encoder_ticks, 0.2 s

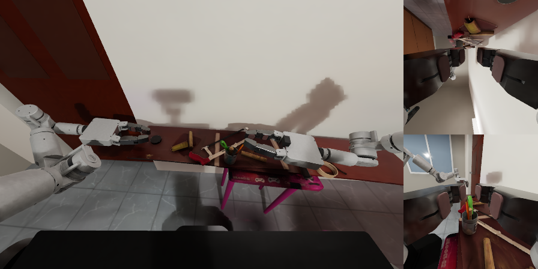R joints 13 55 -78 -79 68 -79 25, 474 -201 200, 29 96 0, 96 -29 -1, 34. L joints -137 -80 54 -64 -68 125 -102, 562 291 136, 8 -98 -20, 100 8 5, 41. Torso joints 97. Base. Camera 59 0 633, 71 0 -70, 0 -100 0
2192,2675,1160,1145,2826,1153,2331,34,492,1143,2660,1322,1278,3474,889,41,97,0,0,2048

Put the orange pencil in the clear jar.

2192,2675,1160,1145,2826,1153,2331,35,492,1143,2660,1322,1278,3474,889,47,97,0,0,2048
